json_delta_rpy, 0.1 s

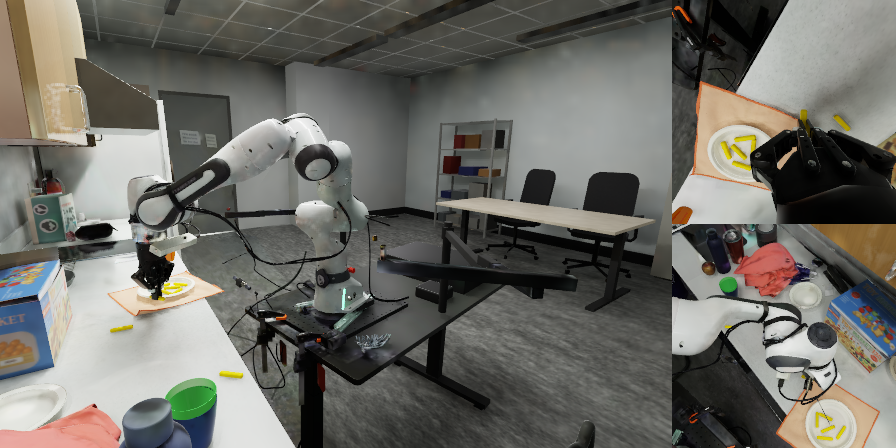R 534 -188 200, 0 -1 -100, 91 42 -1, 9. Camera 811 850 612, -68 -70 -21, -71 70 0

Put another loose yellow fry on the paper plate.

{"arm": {"position": {"x": -3.2, "y": -14.5, "z": 0.2}, "rotation": {"roll": 0.1, "pitch": 0.0, "yaw": -1.9}, "grip": 0.00}}
